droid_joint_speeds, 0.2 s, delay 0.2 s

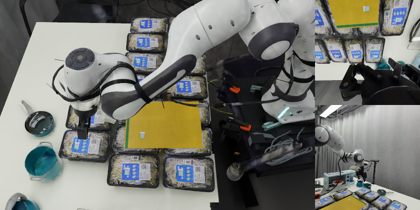R joints 23 41 -8 -78 2 127 17, 741 218 202, 15 0 -99, 1 100 0, 87. Camera 485 667 1036, 2 -54 -84, -100 -4 0

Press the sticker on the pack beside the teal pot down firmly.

[-0.01, 0.01, 0.00, 0.01, 0.00, 0.00, 0.00, 0.00]
